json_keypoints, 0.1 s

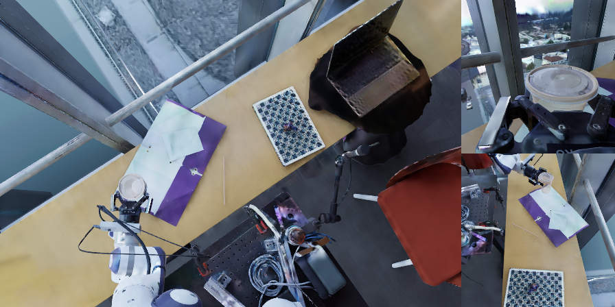R 681 192 137, 80 -60 -8, -60 -80 -3, 87. Camera 425 -52 1430, 12 -10 -99, -54 -84 1
{"arm": {"points": [585.6, 264.0, 146.8, 713.4, 234.9, 138.7, 649.2, 149.6, 135.5]}}

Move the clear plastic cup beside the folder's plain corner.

{"arm": {"points": [590.2, 302.5, 140.8, 720.7, 291.5, 130.1, 668.8, 197.7, 130.1]}}
